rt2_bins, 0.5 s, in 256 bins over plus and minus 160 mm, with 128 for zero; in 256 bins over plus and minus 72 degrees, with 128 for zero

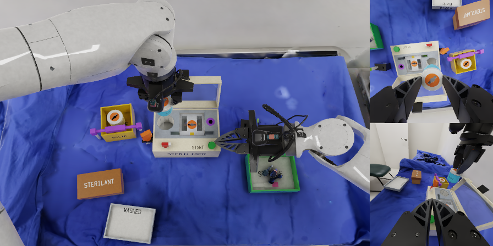R 327 -71 165, 11 92 -38, 98 -3 22, 0. L 426 74 203, 1 0 -100, 10 99 0, 49. Camera 115 21 825, 37 0 -93, -1 -100 0

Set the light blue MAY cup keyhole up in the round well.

0 128 128 128 128 128 128 255 127 129 109 128 128 128 242
